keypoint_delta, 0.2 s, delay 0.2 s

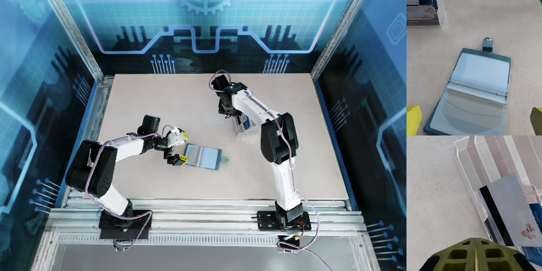R 121 857 616, 17 91 38, 97 -8 -25, 0. L -80 866 433, 86 51 5, 7 -1 -100, 93. Camera 953, -1 87 50, 100 1 0

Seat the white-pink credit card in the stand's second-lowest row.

R458517457566471523558471507 L500500500500500496500500505
